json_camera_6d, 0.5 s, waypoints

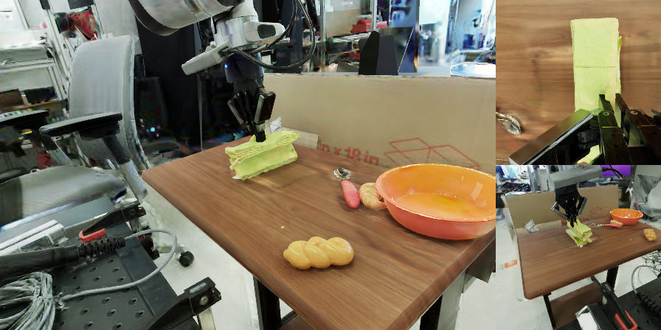R 21 -58 634, 21 95 23, -55 -8 83, 9. Camera 258, -12 -92 -38
{"arm": {"position": [0.021, -0.058, 0.634], "rotation": [-0.810, 0.304, -0.501, -0.547, -0.084, 0.833], "gripper": 0.009}}

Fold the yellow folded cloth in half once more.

{"arm": {"position": [0.004, -0.038, 0.667], "rotation": [-0.800, 0.311, -0.514, -0.560, -0.078, 0.824], "gripper": 0.000}}
